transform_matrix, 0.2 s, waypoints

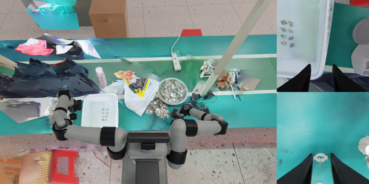R 312 -268 12, 0 0 -100, 52 86 0, 28. L 302 490 240, 0 0 -100, -17 99 0, 32. Camera -159 29 1352, 48 2 -88, 0 -100 -2
right matrix: -0.857 0.516 -0.004 0.312 0.516 0.857 -0.002 -0.268 0.003 -0.004 -1.000 0.012; gripper: 0.028
left matrix: -0.986 -0.168 0.001 0.302 -0.168 0.986 -0.001 0.490 -0.001 -0.002 -1.000 0.240; gripper: 0.032

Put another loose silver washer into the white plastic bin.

right matrix: -0.856 0.517 -0.004 0.313 0.517 0.856 -0.003 -0.270 0.002 -0.004 -1.000 0.012; gripper: 0.016
left matrix: -0.986 -0.169 0.001 0.302 -0.169 0.986 -0.002 0.490 0.000 -0.002 -1.000 0.240; gripper: 0.034
